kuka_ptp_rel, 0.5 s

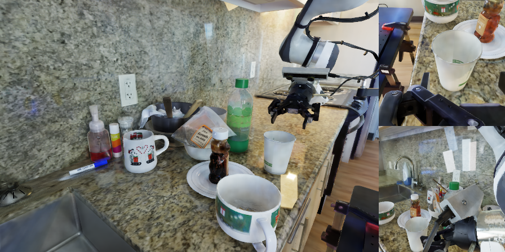R joints -31 36 -21 -104 40 79 17, 385 -232 121, -5 87 -49, 100 5 -2, 88. Camera 206 437 338, 62 -71 -33, -76 -65 -1

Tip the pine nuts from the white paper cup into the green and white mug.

END
